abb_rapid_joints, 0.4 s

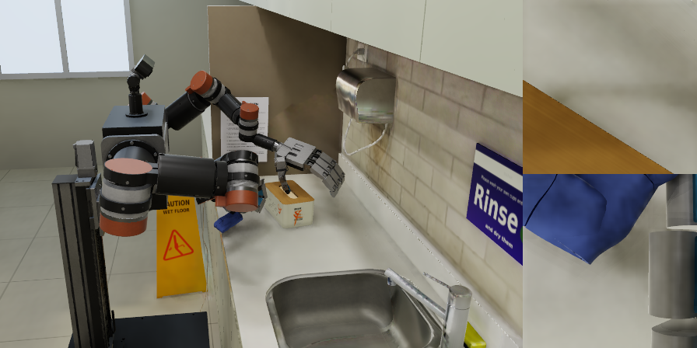R joints -10 94 142 108 152 67 116, 331 -24 52, -3 -4 -100, -94 -34 4, 0, tips -100 -77 127, -86 -91 120, -50 -87 90, -26 -103 87. L joints -40 109 -154 67 -50 -30 106, 578 34 117, 18 35 -92, 97 -21 11, 144, tips -104 36 147, -158 206 126, -126 220 127, -95 235 127. Camera 173 -1768 840, 13 93 -34, 99 -14 0
T_ROB_R: MoveAbsJ [-9.6,93.7,141.5,108.2,152.5,67.2,116.2], vmax, fine, tool0;
T_ROB_R: g_MoveTo 0.0;
T_ROB_R: Set_thumb [-99.6,-76.7,127.0];
T_ROB_R: Set_index [-85.7,-90.7,120.4];
T_ROB_R: Set_middle [-49.8,-86.6,89.7];
T_ROB_R: Set_ring [-26.2,-103.2,87.3];
T_ROB_L: MoveAbsJ [-40.1,108.8,-153.6,66.6,-49.7,-30.2,105.7], vmax, fine, tool0;
T_ROB_L: g_MoveTo 143.9;
T_ROB_L: Set_thumb [-103.8,36.4,146.9];
T_ROB_L: Set_index [-157.7,205.8,126.1];
T_ROB_L: Set_middle [-125.7,219.8,127.5];
T_ROB_L: Set_ring [-94.9,235.1,126.5];

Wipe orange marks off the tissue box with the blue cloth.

T_ROB_R: MoveAbsJ [-9.2,93.6,141.6,108.9,152.8,67.6,116.1], vmax, fine, tool0;
T_ROB_R: Set_thumb [-99.6,-76.5,127.2];
T_ROB_R: Set_index [-85.8,-90.8,120.5];
T_ROB_R: Set_middle [-49.7,-86.5,89.4];
T_ROB_L: g_MoveTo 144.5;
T_ROB_L: Set_thumb [-103.7,36.6,146.9];
T_ROB_L: Set_index [-158.2,206.5,125.6];
T_ROB_L: Set_middle [-125.7,219.7,127.5];
T_ROB_L: Set_ring [-95.2,235.6,126.2];
